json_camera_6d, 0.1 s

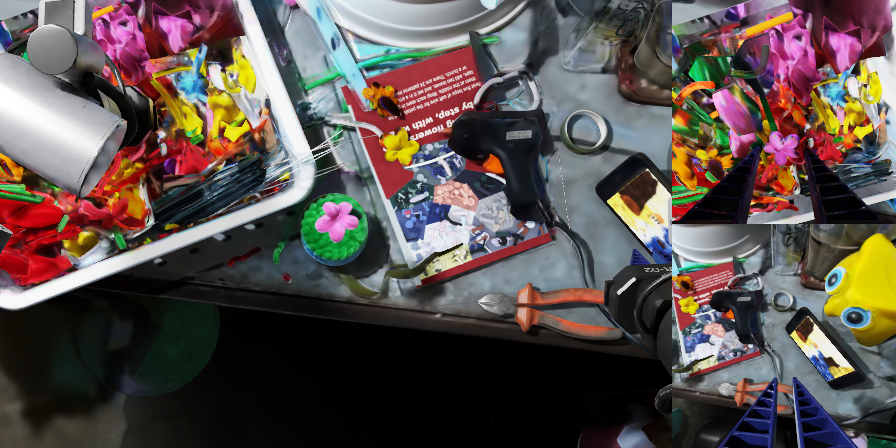R 294 30 904, -4 -42 90, 100 -6 1, 17. L -229 -102 965, -3 -14 99, 100 -9 2, 46. Camera 1062, 0 -17 -98
{"right": {"position": [0.294, 0.030, 0.904], "rotation": [-0.048, -0.904, -0.426, 0.998, -0.059, 0.012], "gripper": 0.017}, "left": {"position": [-0.229, -0.102, 0.965], "rotation": [-0.087, -0.986, -0.139, 0.996, -0.090, 0.016], "gripper": 0.046}}

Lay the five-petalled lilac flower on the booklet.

{"right": {"position": [0.294, 0.030, 0.904], "rotation": [-0.048, -0.904, -0.425, 0.998, -0.059, 0.012], "gripper": 0.018}, "left": {"position": [-0.229, -0.103, 0.974], "rotation": [-0.086, -0.987, -0.138, 0.996, -0.090, 0.017], "gripper": 0.045}}
